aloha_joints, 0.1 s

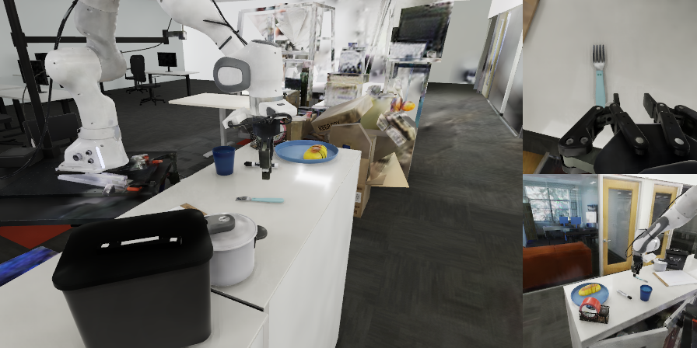R joints -29 27 4 -115 -2 143 -16, 552 -260 64, 1 0 -100, 18 98 0, 39. Camera 496 -1098 409, 5 92 -38, 100 -5 0
[-0.505, 0.469, 0.065, -2.004, -0.027, 2.498, -0.271, 0.46]

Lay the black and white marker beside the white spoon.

[-0.447, 0.375, 0.077, -2.111, -0.036, 2.498, -0.181, 0.45]
